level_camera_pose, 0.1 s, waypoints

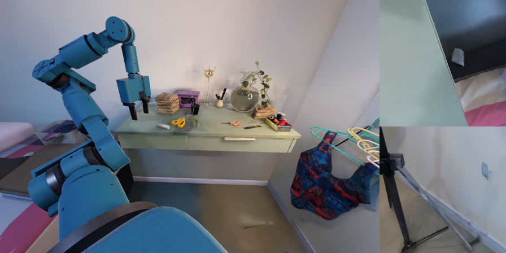R 562 668 -110, 69 39 61, 67 -3 -74, 72. L -221 228 541, -1 100 0, -33 -1 -94, 72. Base. Head 47 29. Camera 327, 0 47 88, 100 -1 0
R641667223569539561567497426072 L445557385499600500467499406072 B500500500 E500500

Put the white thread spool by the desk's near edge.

L444557385500600500467499405072 B523488465
